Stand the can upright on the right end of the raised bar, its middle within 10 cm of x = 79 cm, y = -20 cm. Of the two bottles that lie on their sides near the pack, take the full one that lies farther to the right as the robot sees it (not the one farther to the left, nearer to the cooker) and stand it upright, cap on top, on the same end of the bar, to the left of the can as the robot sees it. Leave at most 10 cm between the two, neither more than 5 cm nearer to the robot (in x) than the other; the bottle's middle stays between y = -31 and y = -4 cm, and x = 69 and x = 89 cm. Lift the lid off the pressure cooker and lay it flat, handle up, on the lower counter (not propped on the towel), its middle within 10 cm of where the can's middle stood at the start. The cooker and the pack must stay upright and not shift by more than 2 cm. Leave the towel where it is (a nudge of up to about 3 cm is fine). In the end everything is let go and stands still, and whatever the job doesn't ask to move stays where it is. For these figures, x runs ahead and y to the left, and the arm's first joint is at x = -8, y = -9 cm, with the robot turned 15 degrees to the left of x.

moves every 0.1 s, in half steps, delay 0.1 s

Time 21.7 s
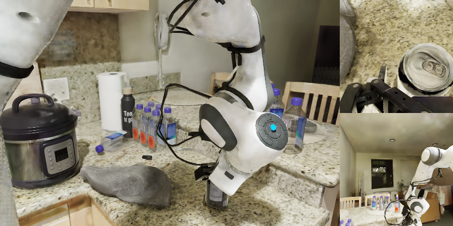C518 R533608426485570570598501520087e495466341

R503510508497500497460
R502510505497500497460
R500510504497500497460
R500510504497500497460
R503492503498500499460
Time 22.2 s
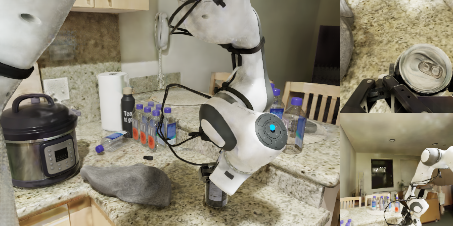C518 R533608428485570570598501520067e495467341

R504474500
R515440500
R524406499
R542366502
R550336505
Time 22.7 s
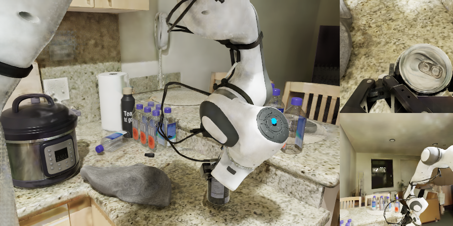C518 R535605428486571569598500520067e494465340

R548334504
R540344503
R522378498502498505490
R510408496502498507490
R498442495500498506490
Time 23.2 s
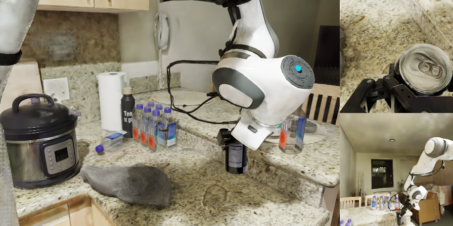C518 R546582430489571569598497519067e486456335

R491464494499498508490
R487474495499496508490
R487476495502496507490
R489474496502498507490
R490474494502498507490
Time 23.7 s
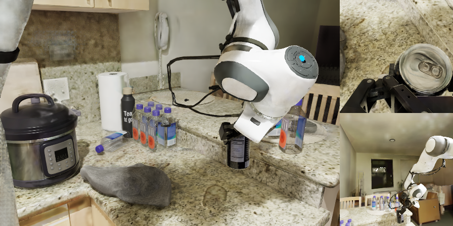C518 R547579430488571569598498519067e485455333

R491476494
R493480495
R493486495
R493496495
R493502495
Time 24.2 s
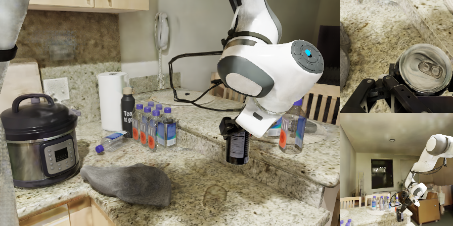C518 R546575430486570570598500520067e484454332

R495504496
R498504499
hold
hold
R504500501
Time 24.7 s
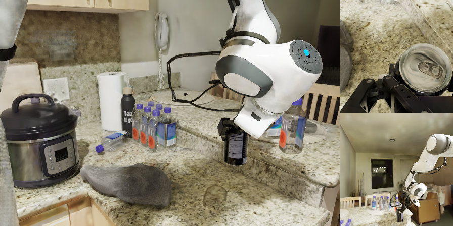C518 R545576429485571569598501520067e483453332

R504500501
R504500501
R504500501
R504500501
R504500501
R504500501
R530496499
R555492496501502498490
R598486492500504500490
R626484492501506503490
R656486493500508504490
R675490494502508505490
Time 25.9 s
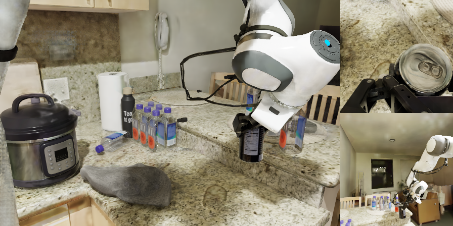C518 R558571426489572569598498518067e486455332

R682498508502508505490
R685506522502508505490
R677520547502508505490
R670530565502508505490
R648546576502508505490
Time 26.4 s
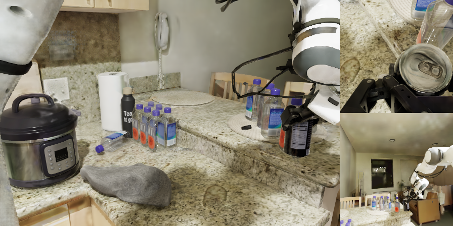C518 R589567426493571570599498512067e498465335

R631560578502506505490
R600570561
R578574548
R552566531
R535556520
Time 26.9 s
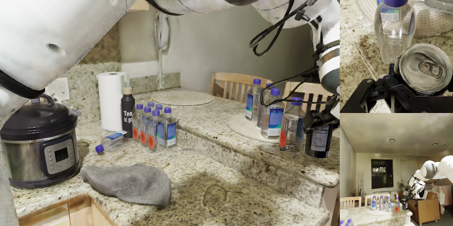C518 R607574436495571570600499508067e510484341

R521542513
R514530508
R509522504
R506518502
R504516501
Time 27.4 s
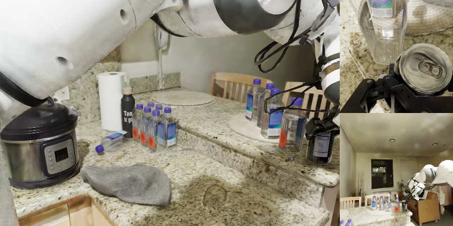C518 R610579438495571570600499508067e513491343

R504518501
R504518500
R504518500
R504512500
R503512499
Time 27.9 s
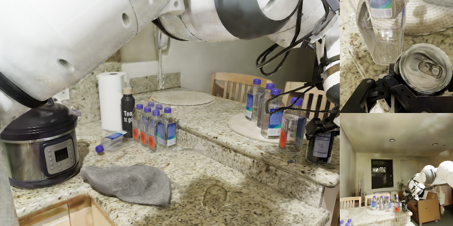C518 R610579438494571571600500508067e513492343

R501512498
R498512499
R496512499
R496512499
R496512499
R496512499
R496512499
R496512499
R496510499498500499522
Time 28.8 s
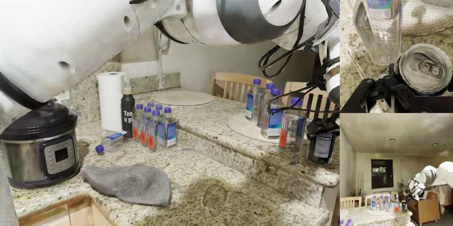C518 R611579438494570571600501508067e514493342

R496510499498500499522
R496510499498500499522
R498502499499502497514
R504484501501502496505
R506474502
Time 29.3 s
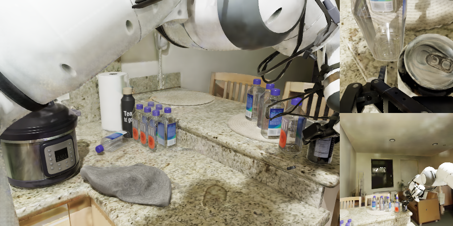C518 R610584437493571570600502508089e514495343

R504460491
R503450477
R500436457
R495428438500498500500
R476414424498492499500
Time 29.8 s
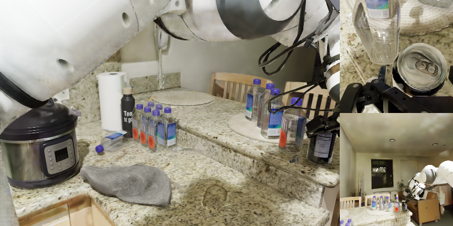C518 R612577436496570571600499507089e513490341

R453402417496486499500
R420396421495476496500
R391394427494470493500
R356404445493460491500
R333416460492454488500
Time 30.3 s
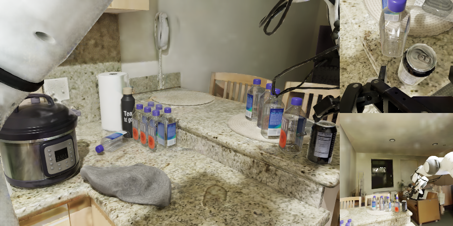C518 R606559426493572569598493517089e507475336

R314436482493450486500
R304452502491448484500
R299468517492446482500
R300476526490446481500
R307480531491446479500
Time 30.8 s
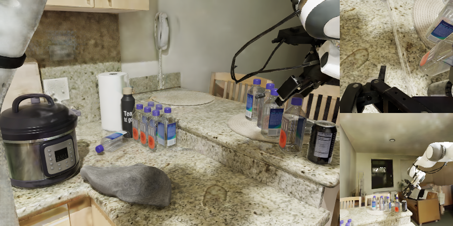C518 R576548428480577561586484548089e491458332

R315482532492448477500
R323482533494450476500
R328482533494450476500
R331482534494450476500
R335482536494450476500
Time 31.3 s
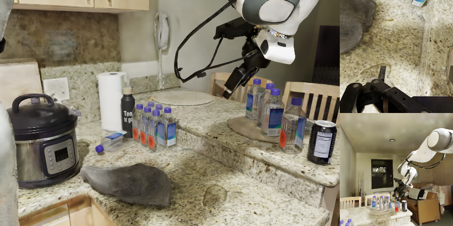C518 R540545438471582548561477576089e476449330

R337482536495450474500
R338482539495450474500
R339482537495450474500
R342482536494450476500
R341484532494450476500
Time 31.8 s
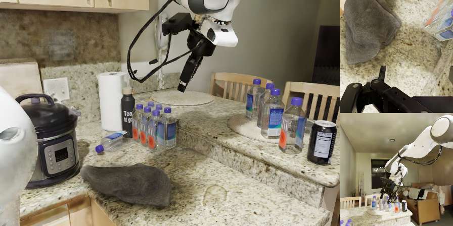C518 R506542447469589534528474593089e465446329

R344486529494452476500
R341488525494452476493
R340488523494452476493
R340488523494454478491
R340488523494454478500
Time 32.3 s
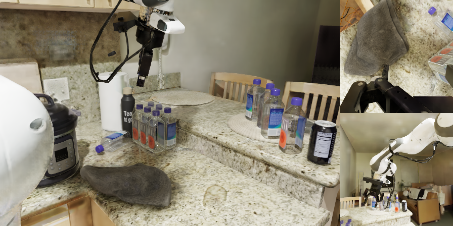C518 R472541454474594520489476597081e457444330

R341486525494454478492
R343484528493454480500
R341486532490454481494
R342488536488454480500
R342492541488456480494
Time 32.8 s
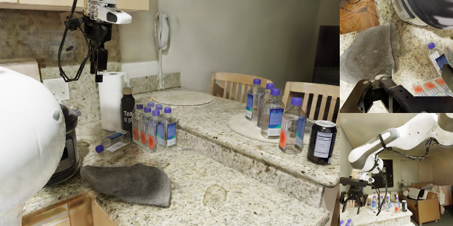C518 R439539457484598511454483587072e451445333

R342492545488456480500
R343496548488458482493
R346500551488462482500
R355506552488470487500
R363514553489478489500
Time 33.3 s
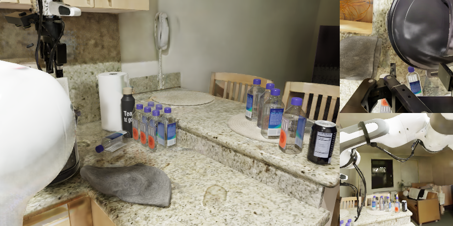C518 R406537461496600505427494568064e445451344

R389518551490488494500
R410520548491496494500
R443518542493502497500
R464514535494504498500
R487508527494506500500
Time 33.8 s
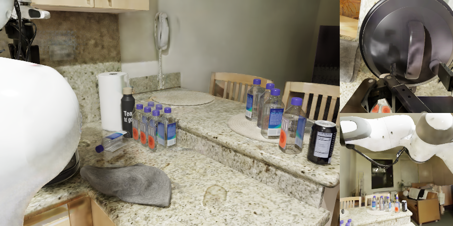C518 R384540466499600502419498559064e438461357

R501504520494508498500
R510502513494508498500
R512500509494508498500
R510502506494506498500
R510502506494506498500
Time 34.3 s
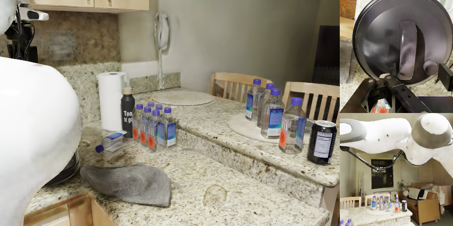C518 R382541468499600501420498560064e437464360

R509504506496506499500
R506504507
R503502503
hold
hold
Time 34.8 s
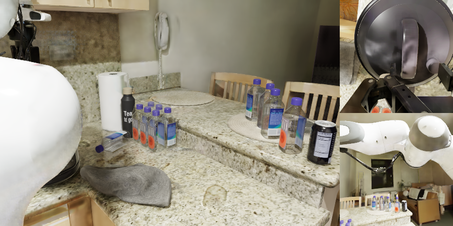C518 R383541469500600499421500562064e436466361

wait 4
R503516497
R506534496501502498500
R506560496
R505582498502504501500
R502594501
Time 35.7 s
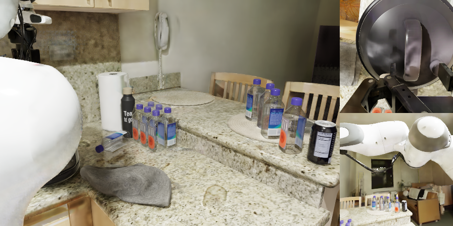C518 R384545468501600498422502563064e436466362

R502596501504504501500
R500580500
R497564501
R497540503
R497526503506500502500
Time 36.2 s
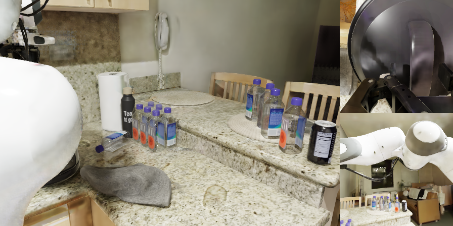C518 R385560468501600497423503564064e436468364

R497514503506500502460
R497510503506500502460
R497508503506500502460
R497508503506500502460
R497508503506500502460
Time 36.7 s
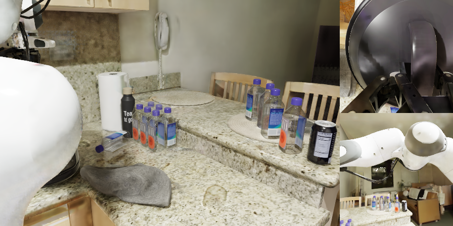C518 R385562468501600498423502564036e436469364

R499508502504500501470
R500498500504500501471
R500488500504500501471
R503470499504500501471
R505454498
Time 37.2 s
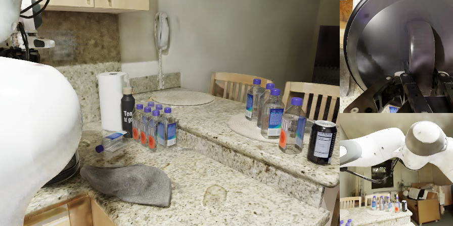C518 R384561468500600499423501564029e437468364

R516432493
R525410491
R535396488
R540392481
R535404477
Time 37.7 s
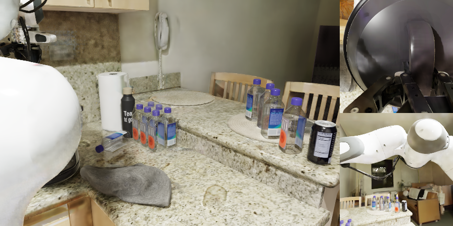C518 R387556469501600501424500565029e437466362

R527420474
R514438475497496503490
R506452479496496505490
R499458480496496505490
R498458484496496505490
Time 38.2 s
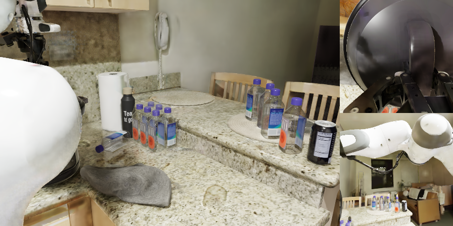C518 R392550468502600501425501566029e439462359

R499456487496494505490
R498454488496494505490
R499458491
R498468495
R496482500
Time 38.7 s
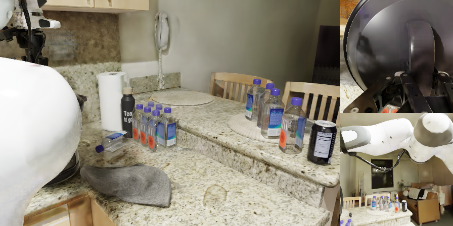C518 R392546466501600500423501564029e439461357

R497498503
R496508505
R498510506
R498510506
R498508506
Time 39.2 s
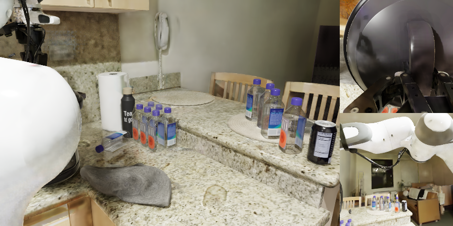C518 R392544465500600499423501564029e440460357

R498504506
R498500506
R498498506
R499498504
hold
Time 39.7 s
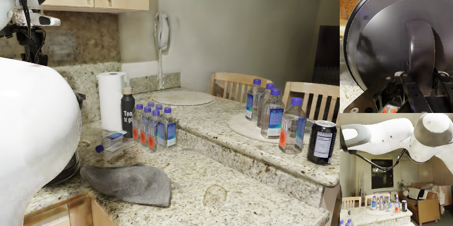C518 R392545466500600499423500564029e440461357

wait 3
R523502492
R546502482
R582504468
R610504451
R637502436
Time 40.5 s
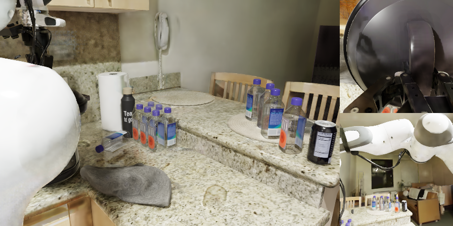C518 R397546466499600498423501564029e442460356

R656502422
R666502413505502498490
R672502407505502498490
R671504404506502496490
R669506404505502498490
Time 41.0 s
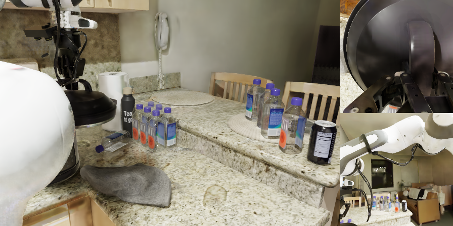C518 R425547457499600497423501564029e449451344

R664512406507502498490
R661518409507502498490
R657528414507500498490
R654538417507500498490
R650548420507500498490
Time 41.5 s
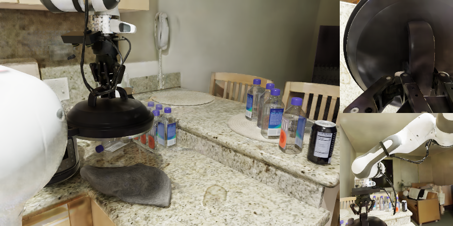C518 R457551444499600497423502564029e452445332

R647556423507502498490
R644560424507502498490
R644562426506502500490
R643562428506500500490
R644564430
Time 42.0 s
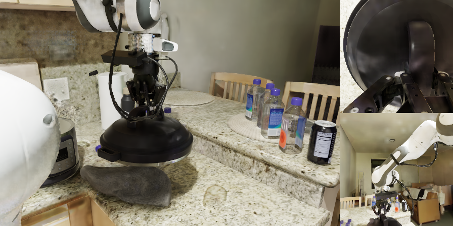C518 R485563431499600497423501564029e457444329

R642566434
R643570438
R640570439
R639572441
R631572447
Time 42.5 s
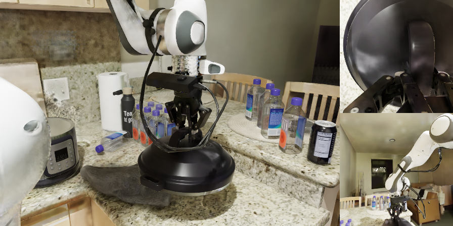C518 R513575419499600498423501564029e465447332

R624574452
R606574465
R595574473
R573572484
R556568488
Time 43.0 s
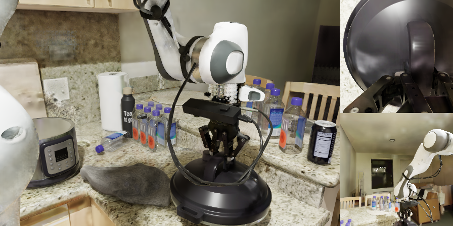C518 R534590409499600498423500564029e476452337

R539560494
R529550497
R520536499
R515526500
R512514498
